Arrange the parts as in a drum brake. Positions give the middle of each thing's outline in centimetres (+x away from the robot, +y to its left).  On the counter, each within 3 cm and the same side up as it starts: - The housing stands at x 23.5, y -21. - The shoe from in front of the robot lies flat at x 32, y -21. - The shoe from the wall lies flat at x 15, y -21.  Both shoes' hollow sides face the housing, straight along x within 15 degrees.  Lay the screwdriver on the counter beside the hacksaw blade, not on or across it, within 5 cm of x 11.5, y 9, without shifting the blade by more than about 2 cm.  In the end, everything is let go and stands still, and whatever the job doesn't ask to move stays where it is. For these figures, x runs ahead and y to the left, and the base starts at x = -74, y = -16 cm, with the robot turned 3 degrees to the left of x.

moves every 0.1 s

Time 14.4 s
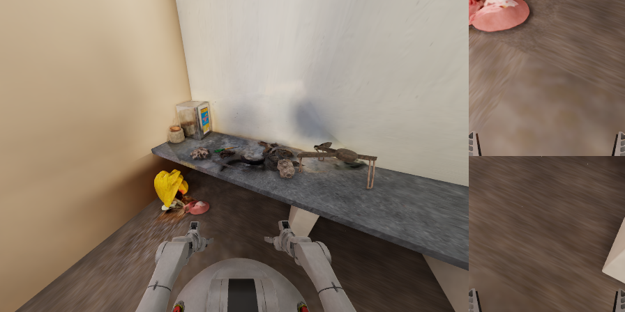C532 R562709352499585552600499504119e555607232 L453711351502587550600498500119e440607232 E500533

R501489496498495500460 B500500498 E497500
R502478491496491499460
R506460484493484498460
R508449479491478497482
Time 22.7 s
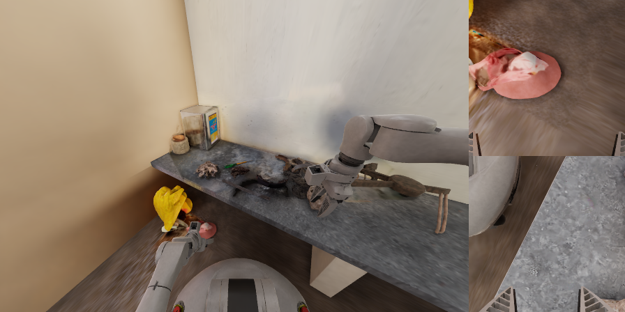C532 R582613337500600508504492600056e633531268 L453710352502587550600498500119e440605233 E500533

B521507502
B521507502
B521507502
B521507502
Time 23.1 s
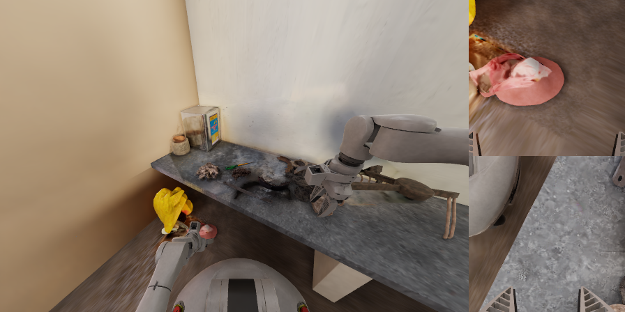C532 R579613336500600508505492600056e630531266 L450709352502587550600498499119e436605234 E500533

B521507502
B521506502
B521506502
B521506502
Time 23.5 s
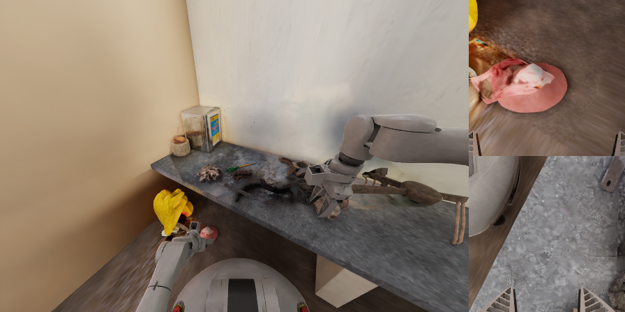C533 R584618335500600508504492600056e635536265 L455715349502587550600498500119e442610231 E500533

B521507502
B522507502
B522507502
B522507502
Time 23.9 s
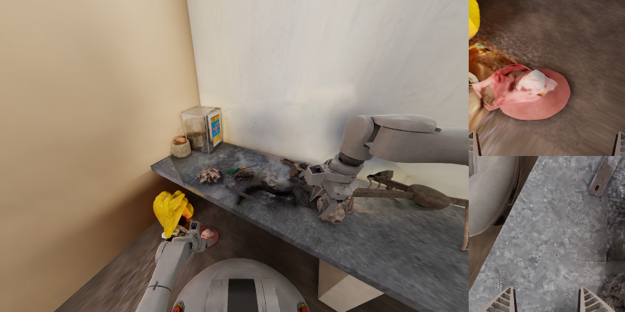C533 R586616338500600508503492600056e637535269 L456713352502587550600498500119e444609234 E500533

B521507502
B521507502
B521507502
B521507503
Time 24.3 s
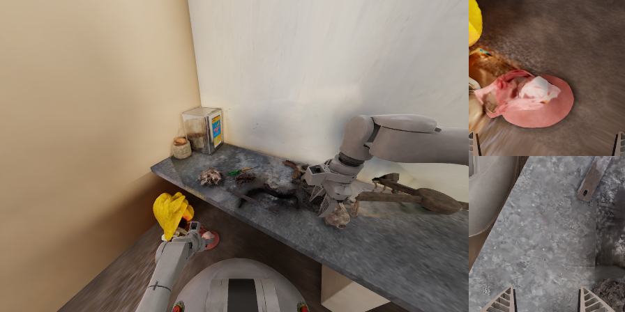C533 R584618338500600508505492600056e635537268 L455715354502587550600498499119e441611236 E500533

B521507502
B521507502
B521507502
B521507502
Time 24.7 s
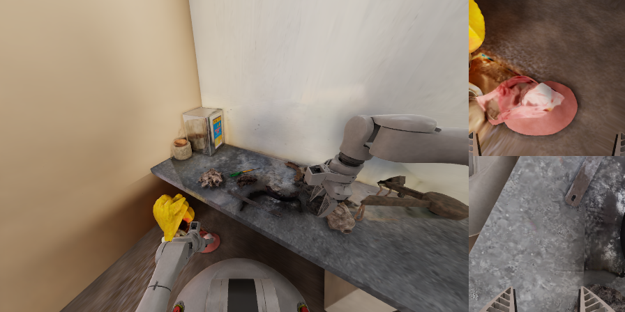C532 R581611331500600508505492600056e632529261 L452708347502587550600498499119e438603229 E500533

B521507502
B522507502
B522507502
B522507502
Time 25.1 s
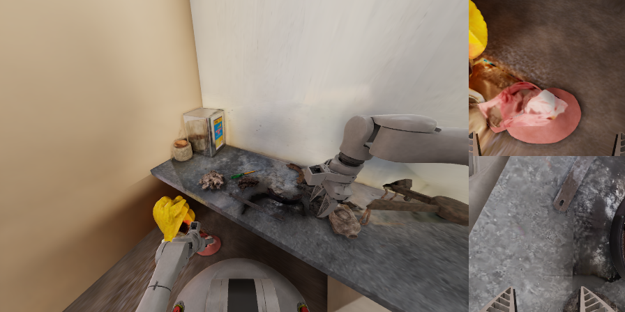C533 R583617333500600508504492600056e634535263 L453714348502587550600498500119e441609229 E500533

B521507502
B521507502
B521507502
B521507502
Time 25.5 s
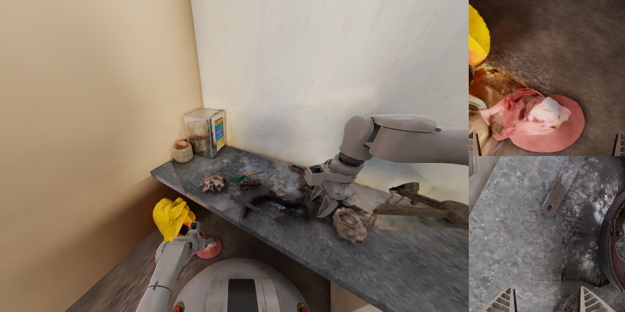C533 R582619337500600508505492600056e632537267 L452716354502587550600498499119e438611235 E500533

B521507502
B521506502
B521506502
B521506502
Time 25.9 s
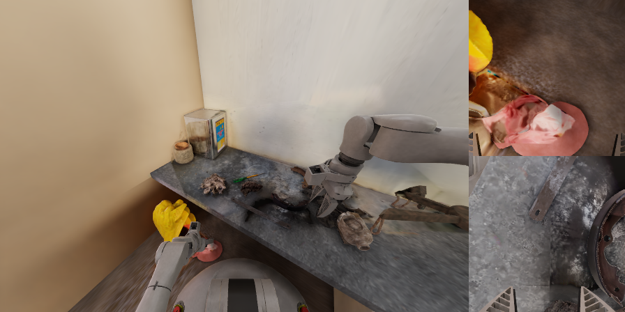C533 R580617334500600508504492600056e630535264 L450714350502587550600498499119e437610231 E500533

B521507502
B521507502
B522507503
B522507502
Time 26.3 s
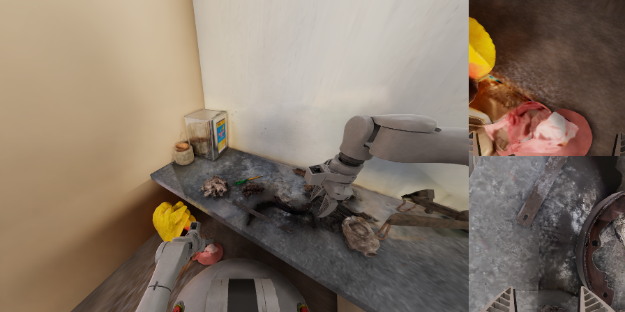C532 R580615334500600508505492600056e630534264 L451712350502587550600498499119e437608232 E500533

B522507502
B521507502
B521507502
B521507502
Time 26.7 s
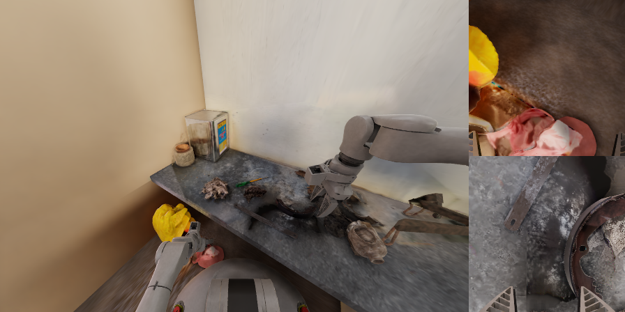C532 R584614336500600508505492600056e634532266 L455711352502587550600498499119e441606233 E500533

B521507502
B521507502
B521507502
B521507502
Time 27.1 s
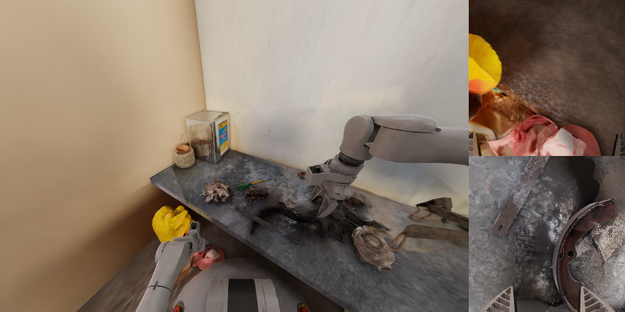C533 R582616335500600508505492600056e632534265 L452713351502587550600498499119e438608233 E500533

B521507502
B517505502
B512504501
B507503501
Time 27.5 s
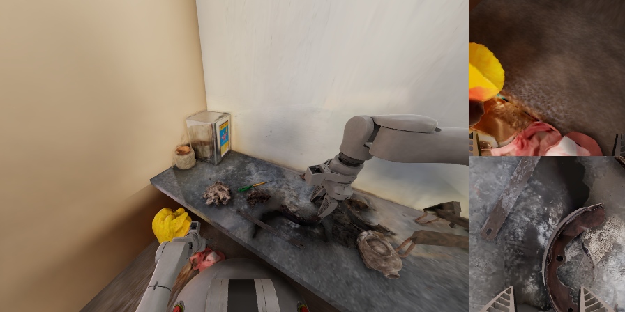C532 R579615335500600508504492600056e629533265 L449712350502587550600498499119e436607232 E500533

hold
hold
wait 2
R501509503500505500500
R502517506499509500500
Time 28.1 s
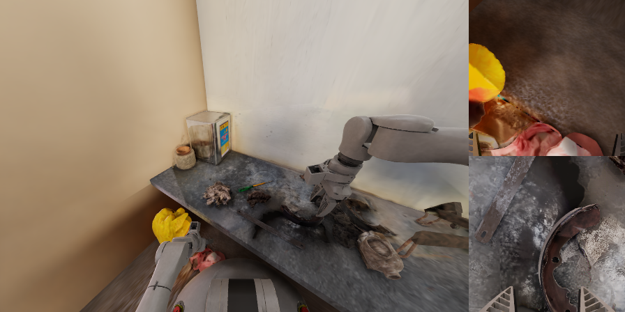C532 R579616336500600509508491599056e629533267 L449712350502587550600498499119e436607232 E500533

R504527507497513500500
R505533508497515500500
R505529505498512499500
R504523501498509499500e495498514
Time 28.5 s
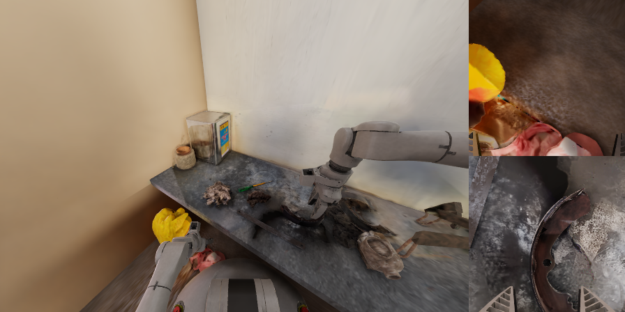C532 R580627339501600506525494597056e627533273 L449712350502587550600498499119e436607232 E500533

R502513499498504500500e497496508
R502501503
R500499502
hold
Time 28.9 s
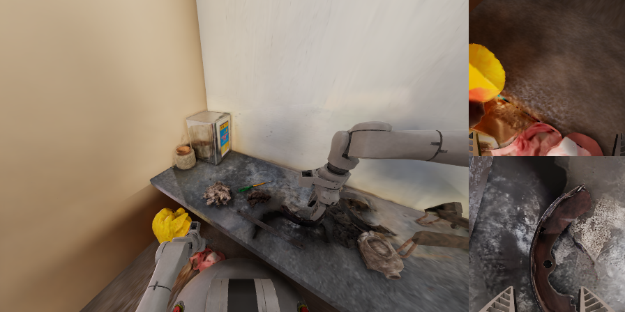C532 R580628340501600505527494596056e627532275 L449712350502587550600498499119e436607232 E500533

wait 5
R494508501
R488515503
R491526501
R496534498
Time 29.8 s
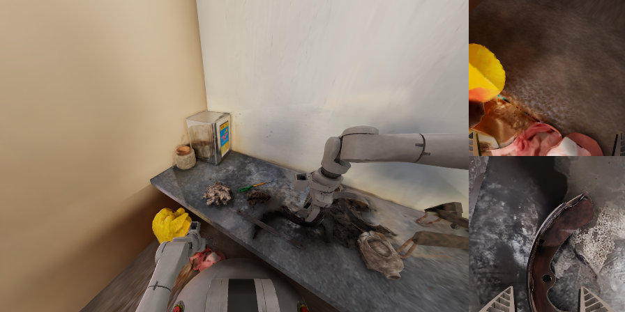C532 R577635341501600506528494596056e625534278 L449712350502587550600498499119e436607232 E500533

R499533496
R499529497
R499521498e497503505
R498516498e497500505
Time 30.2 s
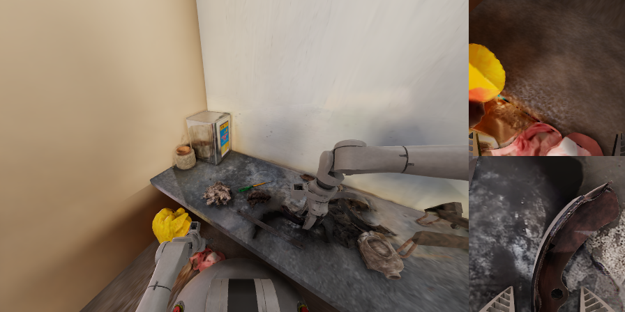C532 R577646340501600505528495596056e624537279 L449712350502587550600498499119e436607232 E500533

R499505503
R499500503
hold
hold
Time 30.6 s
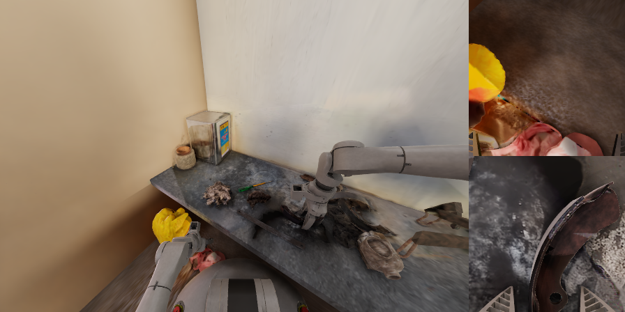C532 R577646340501600505527495596056e624537280 L449712350502587550600498499119e436607232 E500533

R500500501500501500460
R500500501500501500460
R500499501500500499463
R500499500500500499465
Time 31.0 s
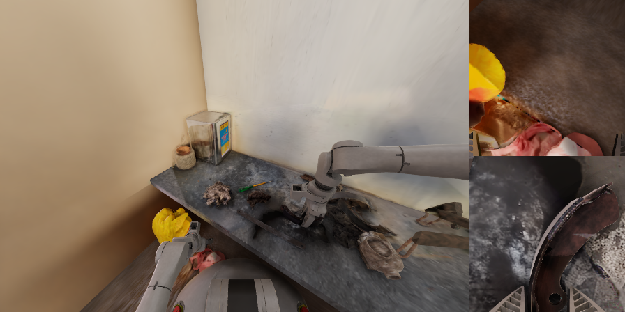C532 R577646340502600505528495596036e624537280 L449711350502587550600498499119e436607232 E500533

R500500500500500500465
R500500500500500500465
R500487500
R500473500
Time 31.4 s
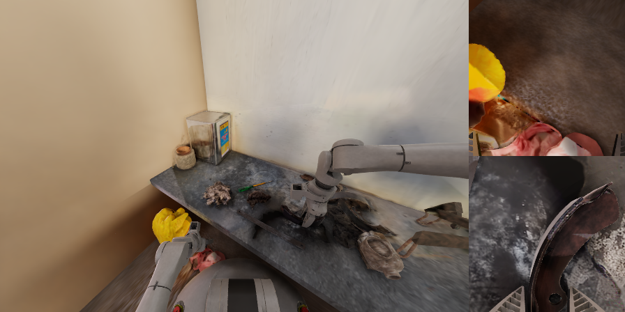C532 R577644340502600504528496596036e624536280 L449712350502587550600498499119e436607232 E500533

R501460504501499500490
R502456505501497500490
R501461509501490500490
R500468513501484500490
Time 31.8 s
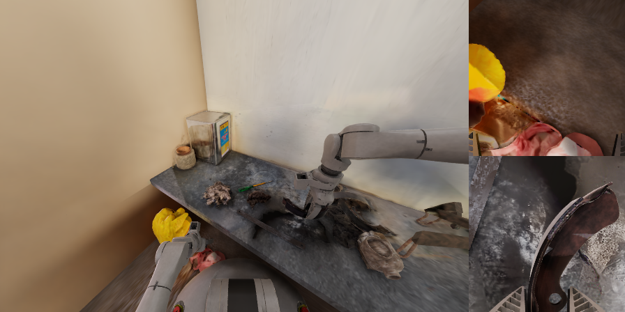C532 R577630341502600504518496598036e625530279 L449712350502587550600498499119e436607232 E500533

R499478518501476501490
R501486522501469501490
R501493522500466500490e500483500
R501496521500465500490e497482506
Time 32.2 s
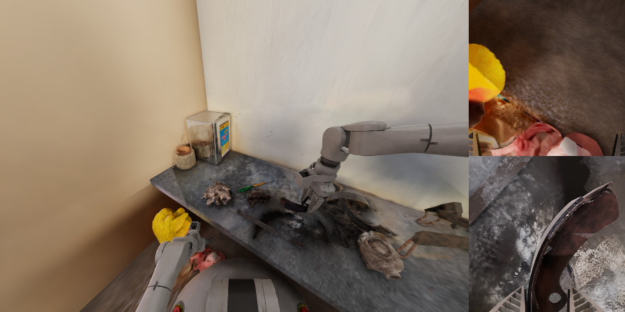C532 R577627347499600503476497597036e626525278 L449712350502587550600498499119e436607232 E500533

R501493527502464500490
R502495524501464499490
R503499518499464499490
R502501517498463499490
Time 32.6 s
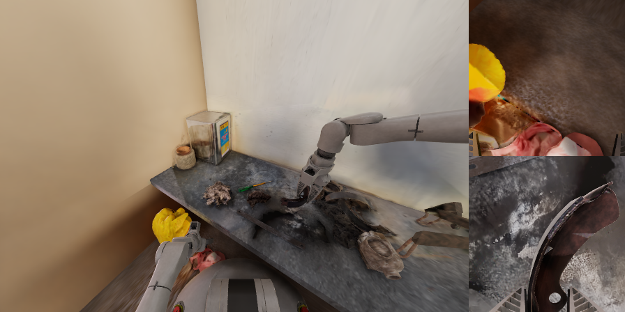C532 R577625357497600503432496573036e623521283 L449712350502587550600498499119e436607232 E500533

R502502518499463499490e484489527
R501503518499464499490e481490529
R502501518499464498490
R500500519499464499490
